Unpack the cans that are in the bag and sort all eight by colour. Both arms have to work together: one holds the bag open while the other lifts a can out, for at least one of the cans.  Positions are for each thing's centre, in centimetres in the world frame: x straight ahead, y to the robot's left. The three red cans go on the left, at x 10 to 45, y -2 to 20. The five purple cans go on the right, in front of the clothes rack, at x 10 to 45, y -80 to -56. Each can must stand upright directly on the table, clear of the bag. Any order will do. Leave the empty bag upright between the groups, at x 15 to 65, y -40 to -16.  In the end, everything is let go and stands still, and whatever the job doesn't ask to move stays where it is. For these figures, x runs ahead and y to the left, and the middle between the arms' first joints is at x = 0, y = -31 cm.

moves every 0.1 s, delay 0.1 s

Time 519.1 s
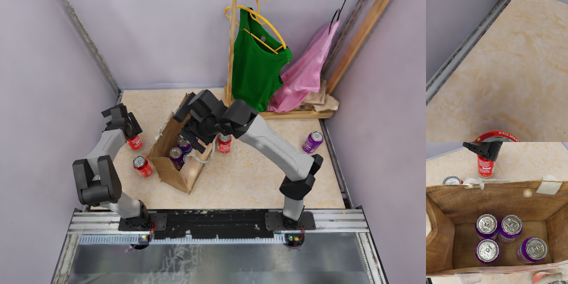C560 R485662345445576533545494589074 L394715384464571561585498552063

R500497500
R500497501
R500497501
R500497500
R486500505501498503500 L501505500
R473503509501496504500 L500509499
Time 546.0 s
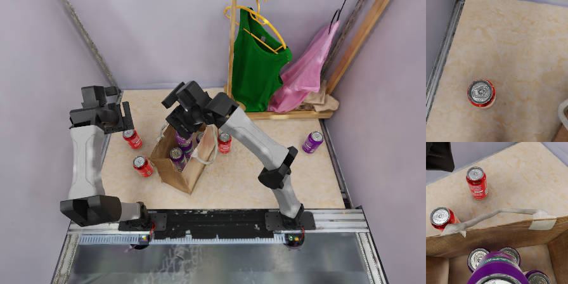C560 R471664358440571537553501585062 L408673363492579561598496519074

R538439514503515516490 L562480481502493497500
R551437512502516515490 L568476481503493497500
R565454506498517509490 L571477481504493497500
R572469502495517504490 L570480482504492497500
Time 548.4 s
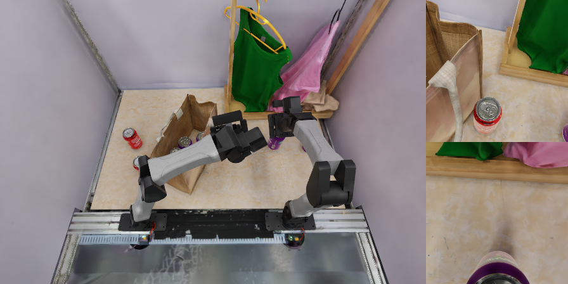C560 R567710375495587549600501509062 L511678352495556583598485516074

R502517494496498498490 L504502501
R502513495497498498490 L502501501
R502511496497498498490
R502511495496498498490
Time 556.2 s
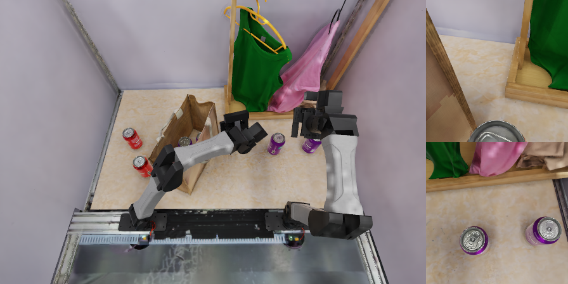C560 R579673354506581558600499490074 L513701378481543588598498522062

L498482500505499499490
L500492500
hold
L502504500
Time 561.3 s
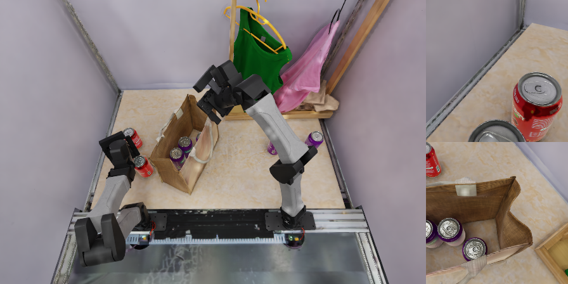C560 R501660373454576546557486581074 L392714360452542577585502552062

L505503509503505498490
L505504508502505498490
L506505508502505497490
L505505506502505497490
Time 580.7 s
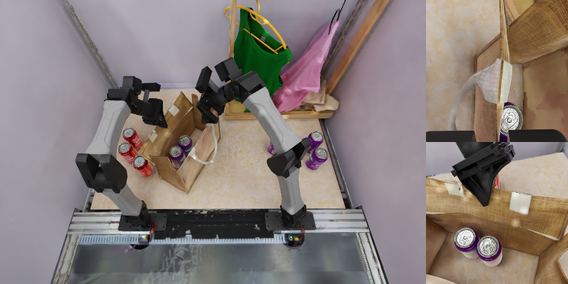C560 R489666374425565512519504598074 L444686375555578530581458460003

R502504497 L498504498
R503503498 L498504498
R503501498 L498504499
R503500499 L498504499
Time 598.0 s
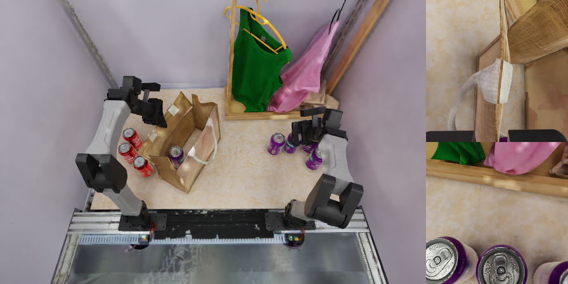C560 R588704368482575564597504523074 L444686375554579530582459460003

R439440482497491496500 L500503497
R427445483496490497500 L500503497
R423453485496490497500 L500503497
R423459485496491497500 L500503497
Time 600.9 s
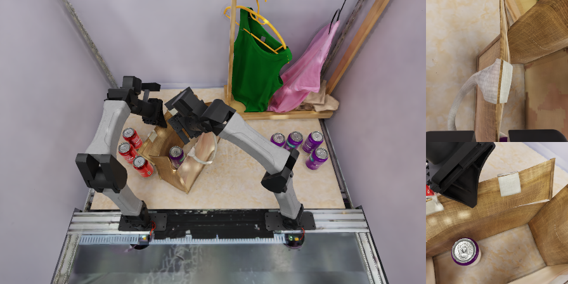C560 R476668357458575552573494568074 L444686375554579530582459460003

L500503497
L500503497
L499503497
L500503498
L500503497
L500503497
L500503497
L500503497
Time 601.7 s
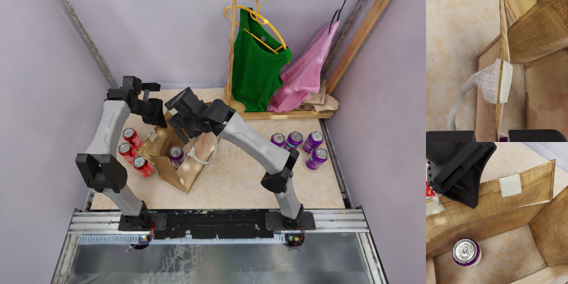C560 R476668357458575552573494568074 L444686375554579530582459460003

L499503497
L500503498
L500503497
R486501508502500505500 L499503498
R472501517504500509500 L500503498
R460514525504502511500 L500503497
R453526529504504511500 L500503497
R455541524502507508500 L500503497
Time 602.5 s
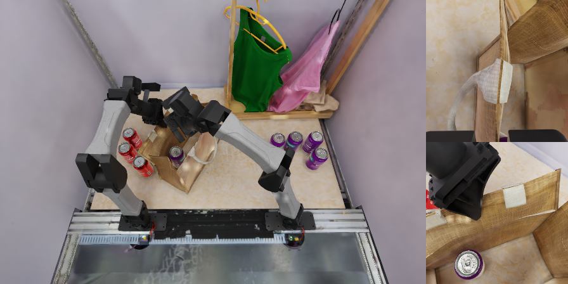C560 R470670361455571554574496567074 L444686375554579530582459460003

R460553517501510505500 L500503498
R469560503499512502500 L500503497
R476563493498513501500 L500503497
R482554487498512501500 L500503498
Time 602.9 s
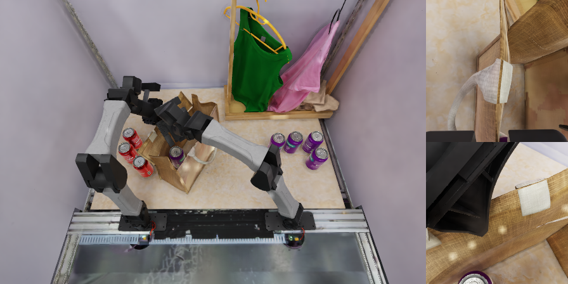C560 R460687363459572556579498561074 L444686375554579530582459460003

R484546487499511502500 L500503498
R489536490500509502500 L500503497
R494532491500507500500 L500503497
R497523496501505500500 L500503497
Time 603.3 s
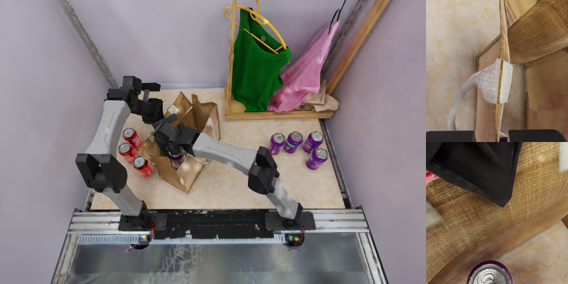C560 R456701357465574557584498554074 L444686375554579530582459460003

R498515500501503500500 L499503498
R499510502 L500503497
R500508502 L500503497
R500508502 L500503497
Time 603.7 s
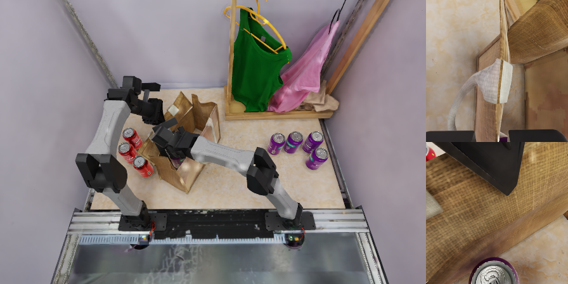C560 R455704356466574558585498552074 L444686375554579530582459460003

R501509502 L500503498
R499514503 L500503497
R498519504500501501500 L500503497
R497520505 L500503498
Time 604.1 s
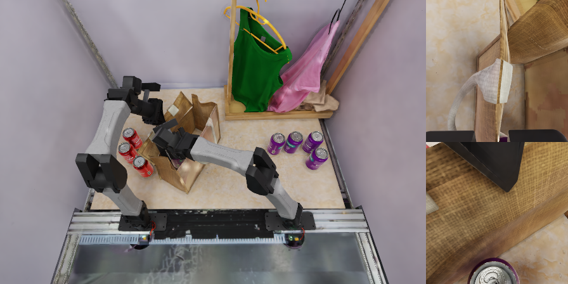C560 R455706357467574559586497552074 L444686375554579530582459460003

R497521505 L499503497
R496517505 L500503497
R496515505 L500503497
R497513505500500501500 L500503497
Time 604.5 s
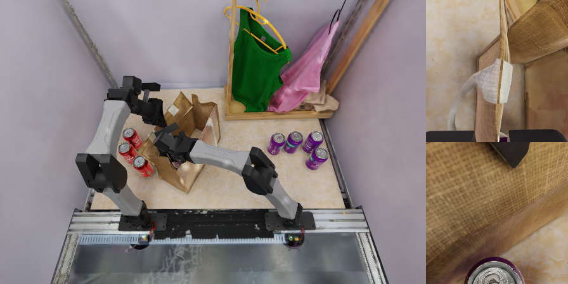C560 R454713357467574559586497552074 L444686375554579530582459460003

R498513505 L499503497
R499509504 L499503498
R500508504 L500503497
R501507503 L500503497
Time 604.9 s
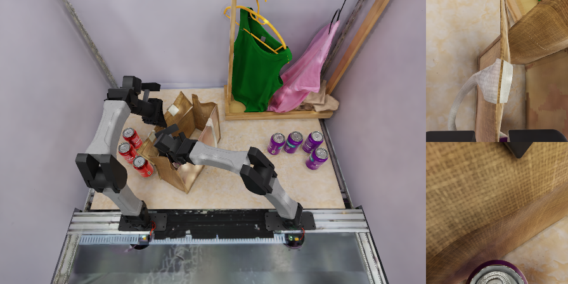C560 R453715357466573559586498551074 L444686376554579531582460460003

R502507503 L500503497
R502507503 L500503497
R502508502 L500503497
R502507502 L501503497
R502507502 L500503497
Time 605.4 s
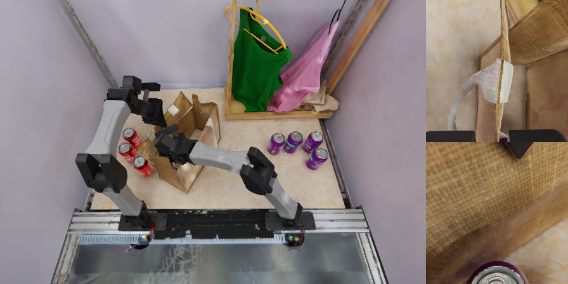C560 R453715357466573560586499551074 L444686376553579531582460460003

R503507501 L501503496
R503507501 L501503496
R504506501 L501503496
R504506501 L501503496
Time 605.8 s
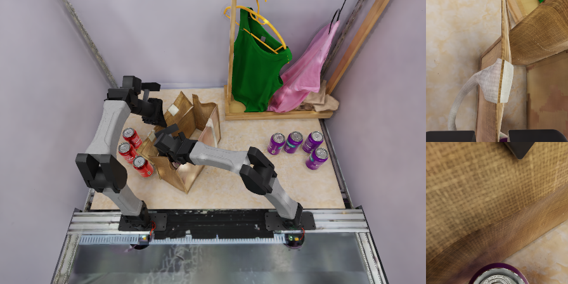C560 R453715358465572559586500552074 L444686376553579531582460460003

R505506500 L501503496
R505505500500500497500 L501503495
R505505500500500497500 L501503495
R506507499500500497500 L501503495
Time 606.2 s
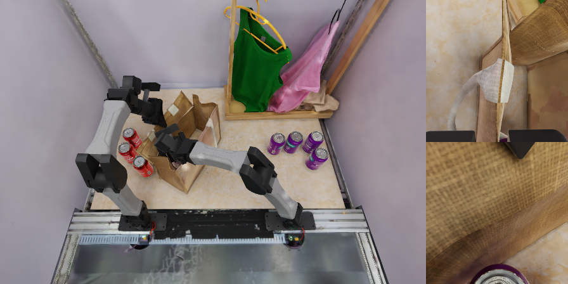C560 R452716358464572559586500552074 L444686376553579531582460460003

R506508498 L501503495
R504505497500500498472 L501503495497500499498
R502501496500499498472 L502503494497500499498
R503500496500499498483 L502503494497500499498
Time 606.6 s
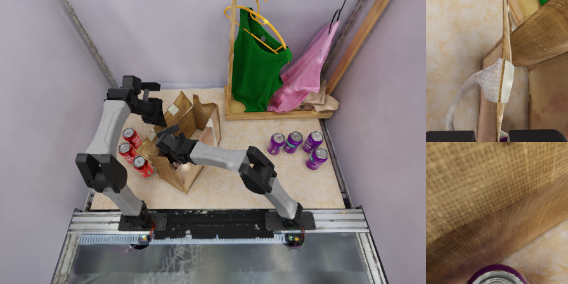C560 R453718359465573559586500551063 L443686376553579532583461460003

R503500496500499498484 L502503494497500499498
R503500496500499498484 L502503494497500499498
R503500496500499498484 L502503494497500499498
R498476499503500502490 L501503495497500500498
R493453503506501506490 L500503495
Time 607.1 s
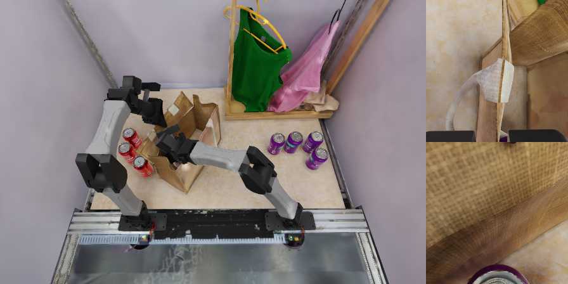C560 R453718359465573559586500551062 L444686376554578531582460459003

R495443503506500506490 L500503495
R495434503506500506490 L500503496
R493421505508499510490 L499503496
R490409508510499513490 L499503496
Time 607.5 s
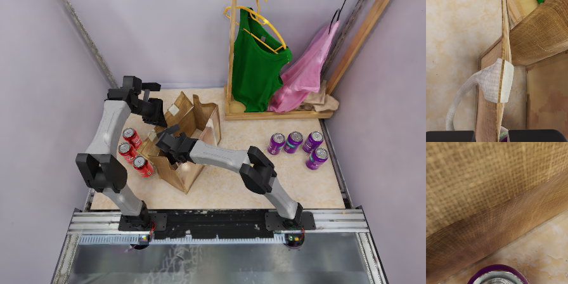C560 R457716358470576557585494552062 L444686376554578531582460459003

R492400511511499516490 L499503496
R495390512512499518490 L499503496
R500382513512499520490 L499503496
R505373512513498521490 L499503496
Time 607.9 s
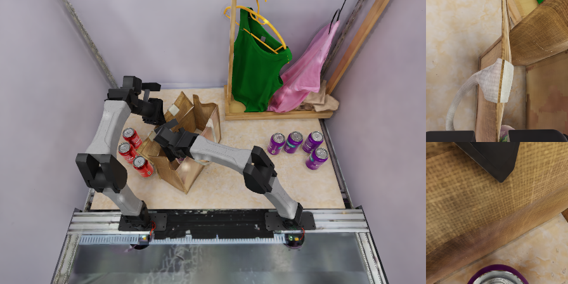C560 R458708359471576558584492553062 L444686376554578531582460459003

R510374509512497521490 L499503496
R513377506511496520490 L499503496
R512387502510497520490 L499503496
R508398500509497519490 L498503496
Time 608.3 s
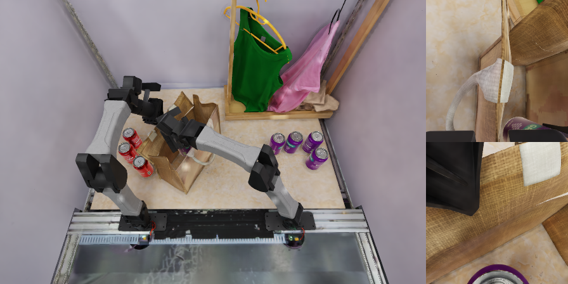C560 R463695363470575559584491554062 L444686376554578531582460459003

R503412497509497519490 L498503496
R498421495509497519490 L498503496
R496425495509498519490 L498503496
R495425496509499520490 L498503496
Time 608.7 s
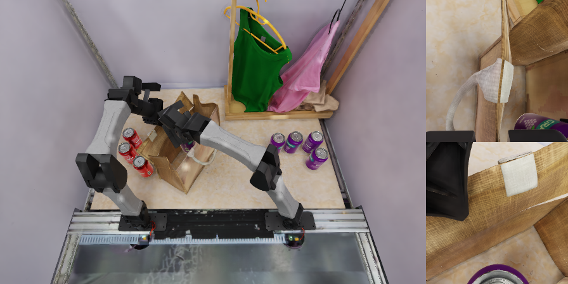C560 R466690364470576558583491555062 L444686376554578531582459459003

R494424497510499520490 L498503496
R493424497510499521490 L498503496
R494425498510499520490 L498503496
R495432498509499518490 L498503496
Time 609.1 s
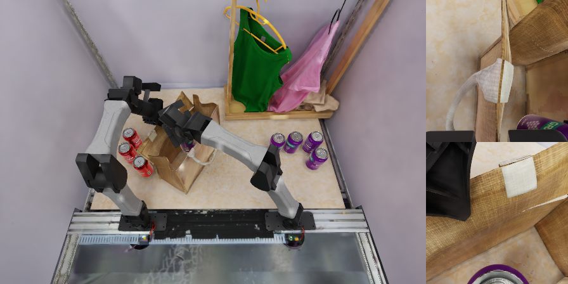C560 R466686363467574558583493556062 L444686376554578531582459459003

R496447499508500515490 L498503496
R497469500505500509490 L498503497
R497492501502500504490 L498503497
R495509502 L498503497
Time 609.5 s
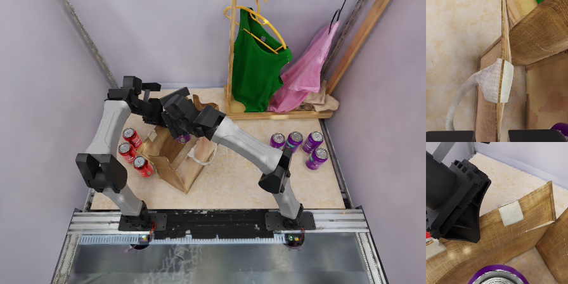C560 R466668363456563564583501556062 L444686376554578531582459459003

R496514501498500498490 L498503496
R497515501498500497490 L498503497
R497515501498500497490 L498503497
R497515501498500497490 L498503497
R497514501498500497490 L498503497
R497513501498500497490 L498503496
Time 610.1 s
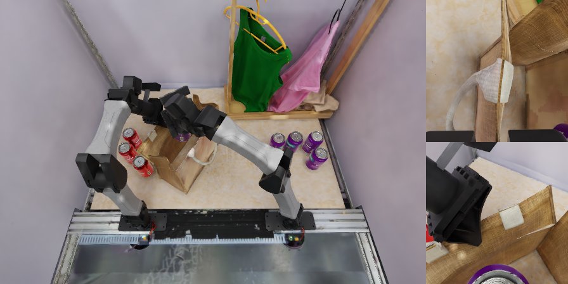C560 R465668363455562564583502556062 L444686376554578531582459459003

R498511500 L498503497
R500505500 L498503497
L498503497
R501497499 L498503497
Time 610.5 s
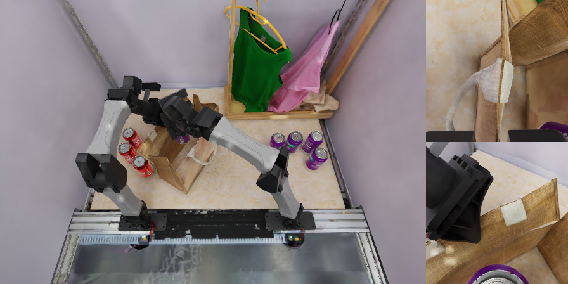C560 R464672364457564563583501556062 L444686376554578531582459459003

R501497499 L498503497
R501497499 L498503497
R501497499 L498503497
R501497499 L498503497
R501497499 L498503497
R501497499 L498503497
R501497499 L498503497
R501497499 L498503497
R506489499 L498503497
R512481499501499501490 L498503497
R520463502503499504490 L498503497
R527449506504498507490 L498503497
